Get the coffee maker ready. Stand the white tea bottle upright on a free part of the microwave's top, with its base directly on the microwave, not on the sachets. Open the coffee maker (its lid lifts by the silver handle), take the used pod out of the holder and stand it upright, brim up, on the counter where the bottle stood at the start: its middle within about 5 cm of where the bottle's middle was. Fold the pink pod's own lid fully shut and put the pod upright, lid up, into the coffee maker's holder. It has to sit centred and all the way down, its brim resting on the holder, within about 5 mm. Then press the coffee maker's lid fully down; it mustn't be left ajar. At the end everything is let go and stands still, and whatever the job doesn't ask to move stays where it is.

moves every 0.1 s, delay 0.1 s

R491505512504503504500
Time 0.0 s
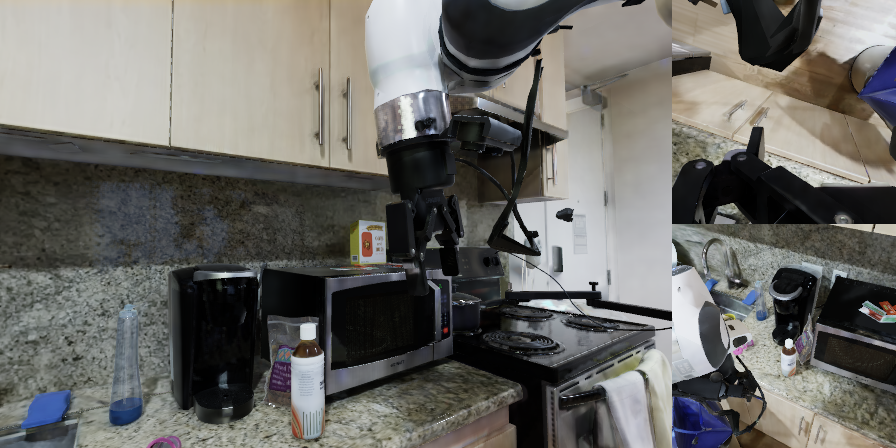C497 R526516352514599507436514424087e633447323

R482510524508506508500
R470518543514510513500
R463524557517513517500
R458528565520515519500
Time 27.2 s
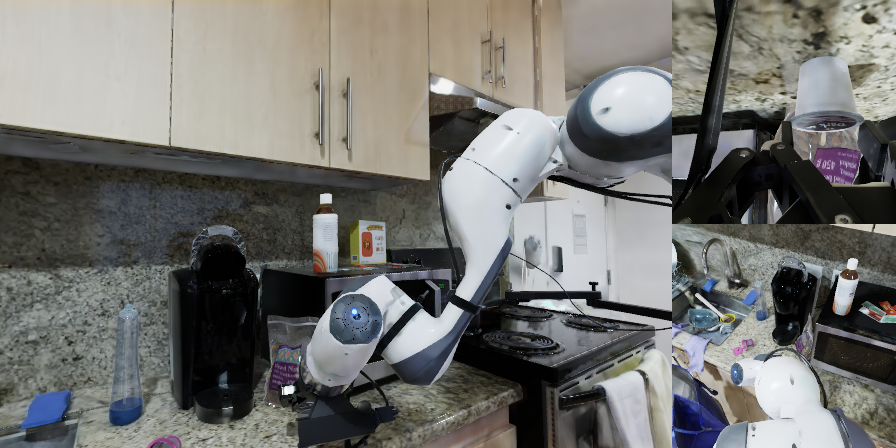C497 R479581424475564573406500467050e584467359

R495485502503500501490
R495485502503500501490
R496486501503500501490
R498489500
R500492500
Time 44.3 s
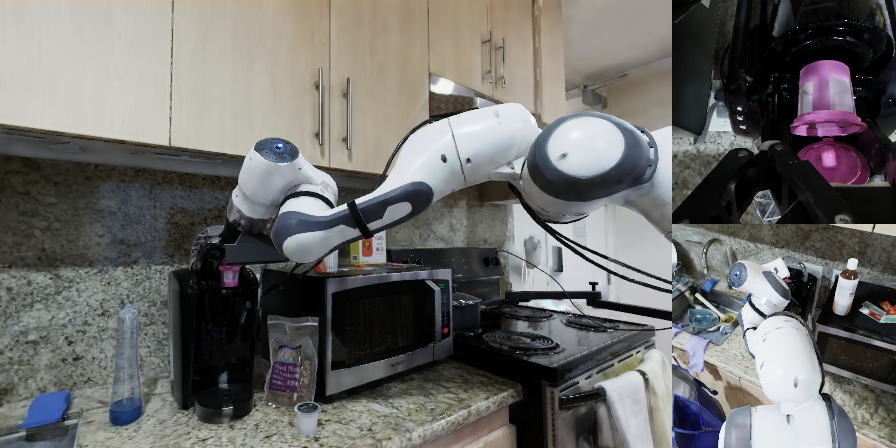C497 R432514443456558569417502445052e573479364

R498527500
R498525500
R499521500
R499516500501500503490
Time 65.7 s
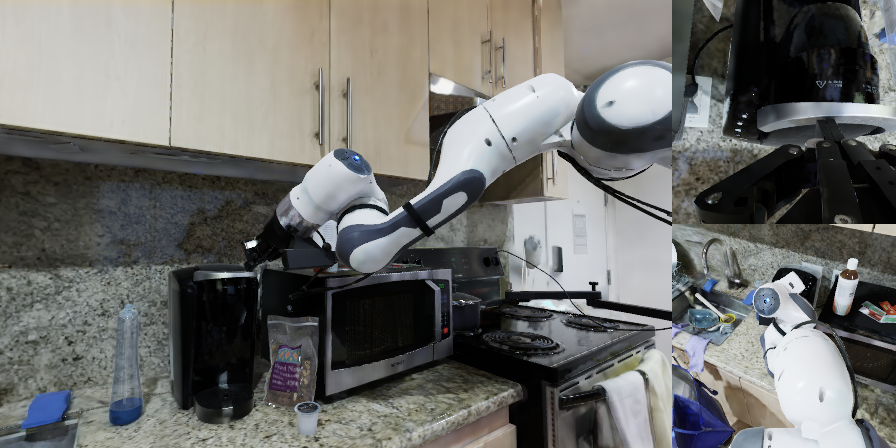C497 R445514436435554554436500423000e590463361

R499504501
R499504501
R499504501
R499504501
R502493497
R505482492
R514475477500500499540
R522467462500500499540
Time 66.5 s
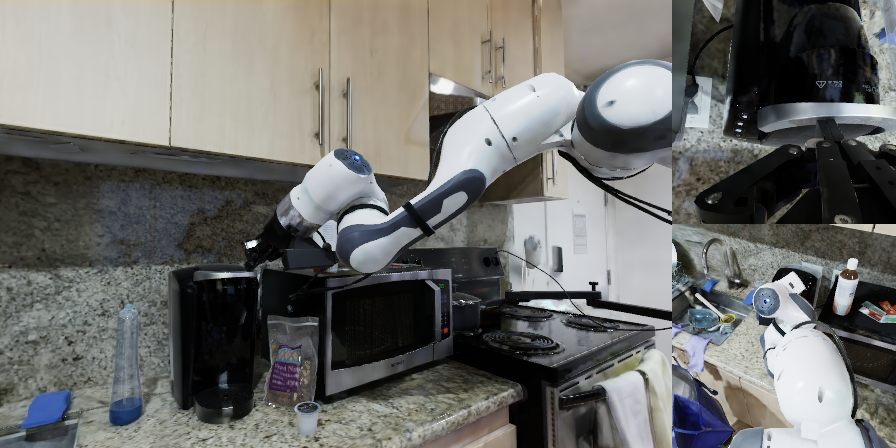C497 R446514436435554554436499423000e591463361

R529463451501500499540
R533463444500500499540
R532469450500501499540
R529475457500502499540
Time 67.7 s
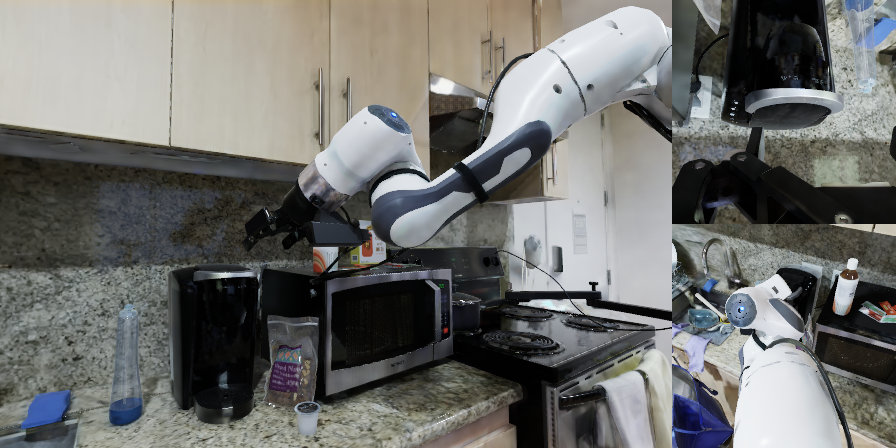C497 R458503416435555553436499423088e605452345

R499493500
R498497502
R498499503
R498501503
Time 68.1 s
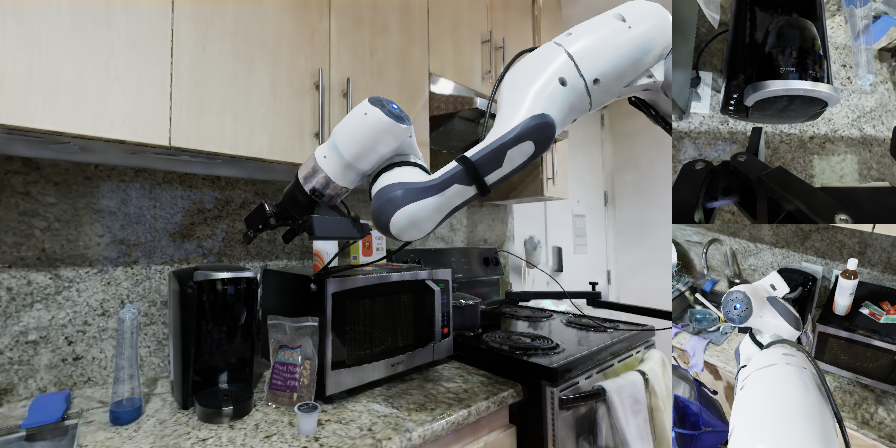C497 R458501415436554554436500423088e606451344

R497501502
R497501501
R496501500
R496501500
R497502500
R498501500
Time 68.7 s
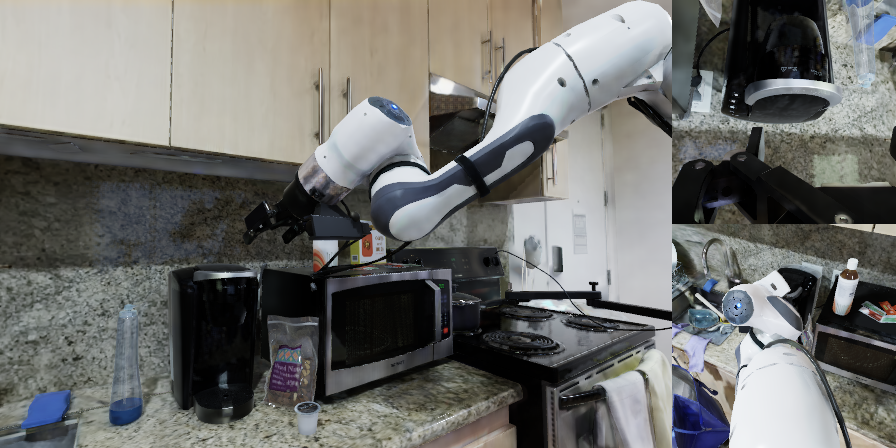C497 R458501415436554554436500423088e606451344

hold
hold
hold
hold
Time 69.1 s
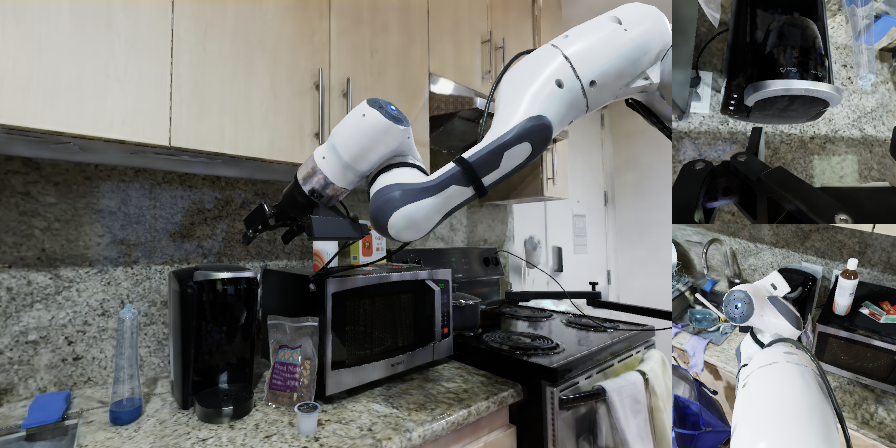C497 R458501416436554554436500423088e605452345

hold
hold
hold
hold
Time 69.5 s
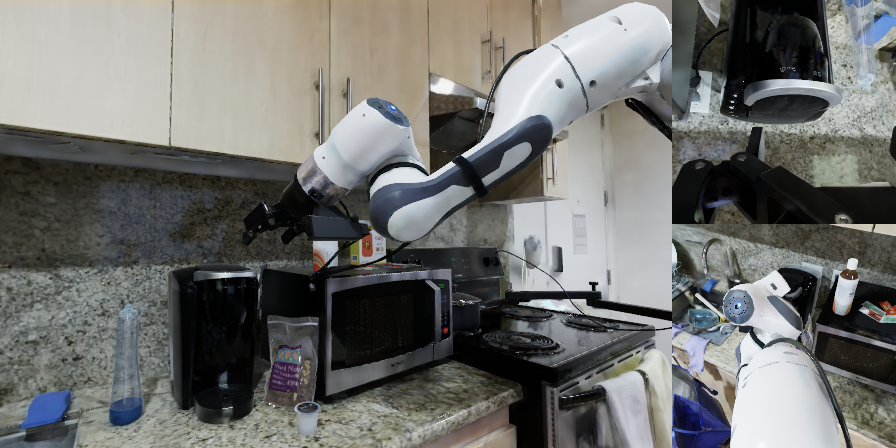C497 R458501416436554554436500423088e605452345

hold
hold
hold
hold
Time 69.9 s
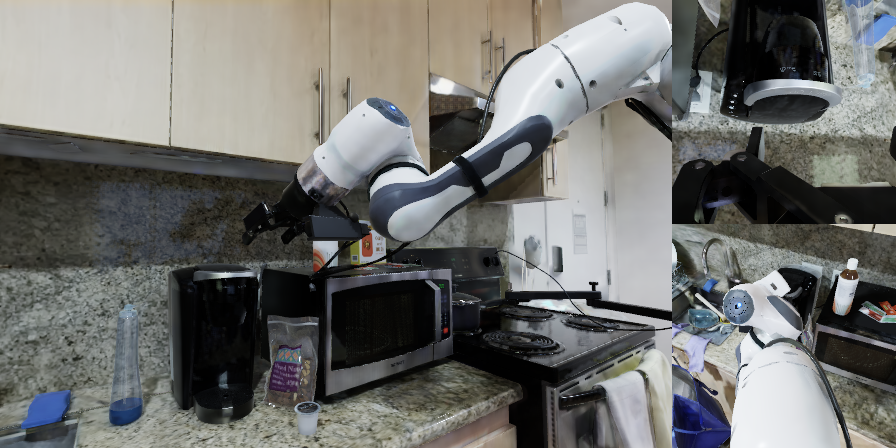C497 R458501416436554554436500423088e605452345

hold
hold
hold
hold
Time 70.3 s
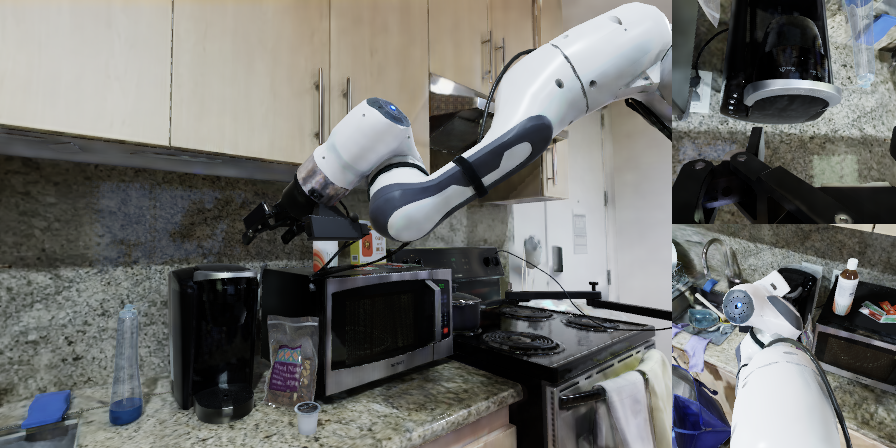C497 R458501416436554554436500423088e605452345

done
